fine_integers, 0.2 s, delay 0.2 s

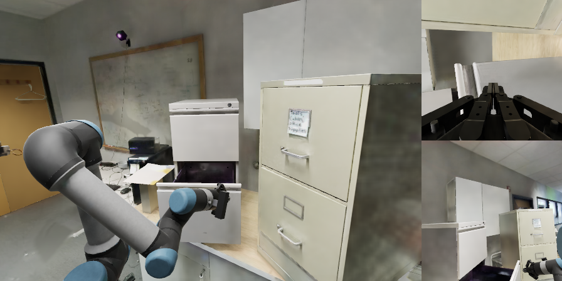R 495 -182 304, 91 -5 -41, -41 2 -91, 1. Camera -200 -565 749, 82 52 -24, 53 -85 -4
49497,-18232,30367,-14818,15625,-10075,132

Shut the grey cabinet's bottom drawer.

52737,-18386,29265,-14898,15701,-10030,19
